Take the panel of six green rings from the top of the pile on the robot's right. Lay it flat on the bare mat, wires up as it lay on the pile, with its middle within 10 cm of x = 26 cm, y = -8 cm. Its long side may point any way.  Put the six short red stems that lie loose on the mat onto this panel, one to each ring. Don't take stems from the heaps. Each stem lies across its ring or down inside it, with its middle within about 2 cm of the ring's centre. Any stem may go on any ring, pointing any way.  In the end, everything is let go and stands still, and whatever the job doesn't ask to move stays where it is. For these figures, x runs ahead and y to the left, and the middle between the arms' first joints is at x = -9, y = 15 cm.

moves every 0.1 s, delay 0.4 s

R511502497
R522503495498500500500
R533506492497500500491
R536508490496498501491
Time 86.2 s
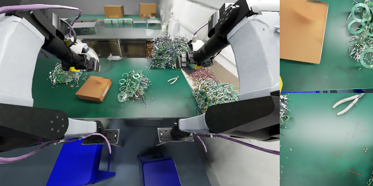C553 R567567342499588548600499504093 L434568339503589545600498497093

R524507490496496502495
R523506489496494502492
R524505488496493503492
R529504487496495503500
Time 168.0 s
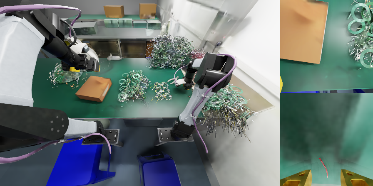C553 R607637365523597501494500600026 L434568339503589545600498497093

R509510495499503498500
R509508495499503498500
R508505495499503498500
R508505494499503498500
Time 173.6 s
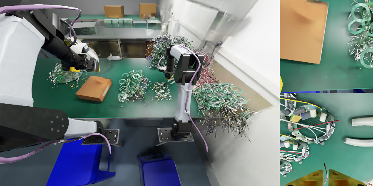C553 R566622377519597487576494565001 L434568339503589545600498497093

R466487499503518506500
R470487498502513505500
R475491498500510504500
R480494498499508504500
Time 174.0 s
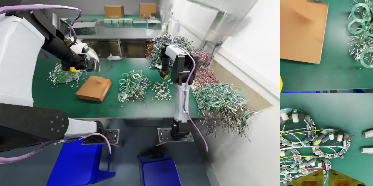C553 R557622379513598489589493546001 L434568339503589545600498497093

R483496497498507503500
R483496496497505503500
R482494496498504503500
R482493495498504504500
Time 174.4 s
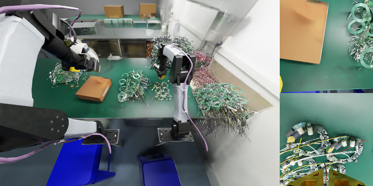C553 R551623380510599490594494535001 L434568339503589545600498497093

R482492494498504504500
R483491495498503503500
R485490495498502503500
R486488495499501503500
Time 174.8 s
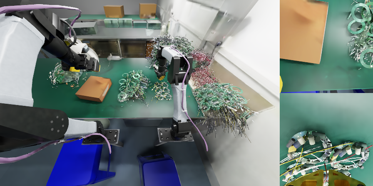C553 R550627381509599488595495530001 L434568339503589545600498497093

R487486494
R487485494
R488485494
R489486494
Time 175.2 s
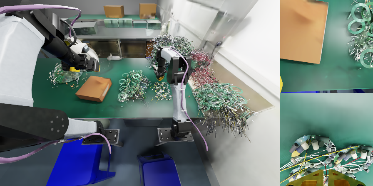C553 R549628381508599487596496528001 L434568339503589545600498497093

R493489495
R497491496
R500492499
R501493501
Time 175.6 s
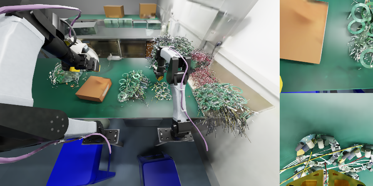C553 R547627381507599486596497527001 L434568339503589545600498497093

R501494501
R501494501
R501495501
R501495501
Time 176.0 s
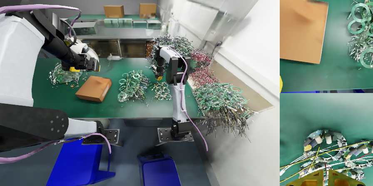C553 R545626379506599484596499527001 L434568339503589545600498497093

R501495501
R501495501
R501496501
R501497501
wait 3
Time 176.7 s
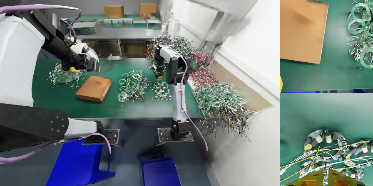C553 R545626379506599485596499527000 L434568339503589545600498497093

hold
R502511499497500499500
R502522497494500499500
R502530497492500498500
R502538497491499498500
R502542496490499498500
R502544495489500498500
R501538496491500499500
R501532497492500499500
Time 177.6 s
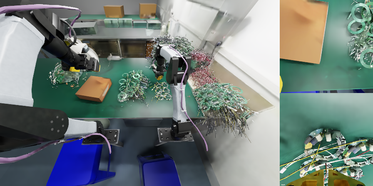C553 R545625380506599486596499527000 L434568339503589545600498497093

R501527497494499499510
R501525497494499499510
R501526496493499499507
R501526496494500499500
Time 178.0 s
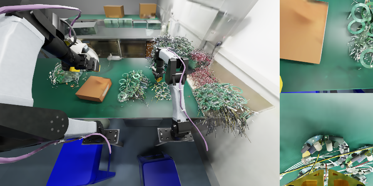C553 R545630379506598481596499527000 L434568339503589545600498497093

R501523496494500499500
R501515497496500499500
R501502498499500500500
R500491499502500500500
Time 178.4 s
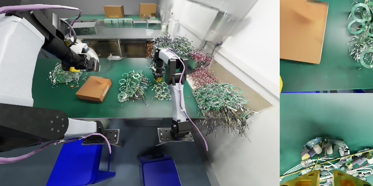C553 R545632379506598480596499527009 L434568339503589545600498497093

R500477500505500501500
R500465500508500501500
R501448499512500502508
R501431498516501503508
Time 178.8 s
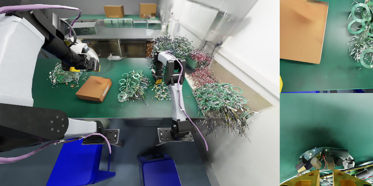C553 R546636379507597476596500527009 L434568339503589545600498497093

R506423489517505504527
R511425478516509505523
R514440473518512505527
R514452477522513506516
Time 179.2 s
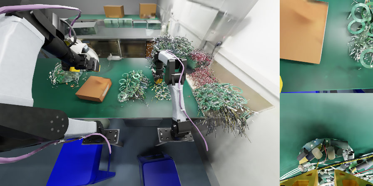C553 R546632377507597478596500527015 L434568339503589545600498497093

R511460484527513506523
R508461492531512506516
R507461496532512506522
R507461498533512505514
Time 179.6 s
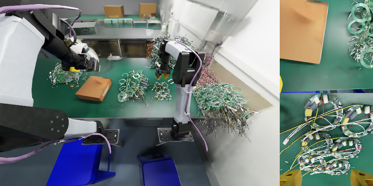C553 R549613368504599488598499521050 L434568339503589545600498497093

R507464500530511504517
R507467501528510504510
R505474508522507503505
R503481512517505502500
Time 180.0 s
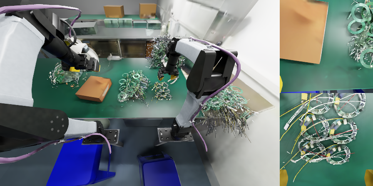C553 R553605358501600506599499511079 L434568339503589545600498497093

R501485514513504502500
R501488512511503501500
R501488511510503501500
R501488510510502501500
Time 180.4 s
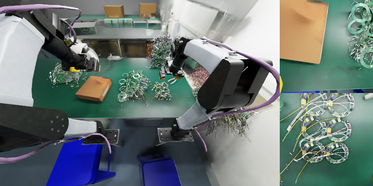C553 R554599354500597523600499504092 L434568339503589545600498497093

R501488509510502501500
R501489507508501501500
R501492505505501501500
R501497504
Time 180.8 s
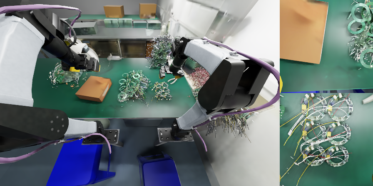C553 R554598356500597526600499503092 L434568339503589545600498497093

hold
hold
hold
hold
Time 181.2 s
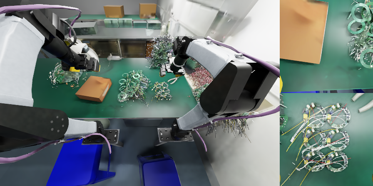C553 R555595357500595533600500501092 L434568339503589545600498497093

hold
hold
hold
hold
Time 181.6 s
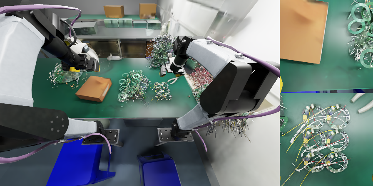C553 R555595358500594533600500501092 L434568339503589545600498497093

hold
hold
hold
hold
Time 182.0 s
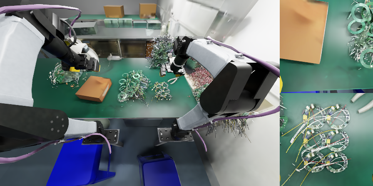C553 R555595358500594533600500501092 L434568339503589545600498497093

hold
hold
hold
hold
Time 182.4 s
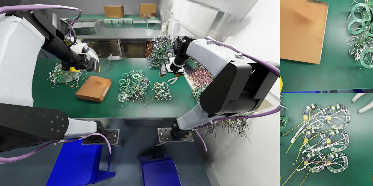C553 R555595358499594533600500501092 L434568339503589545600498497093

done
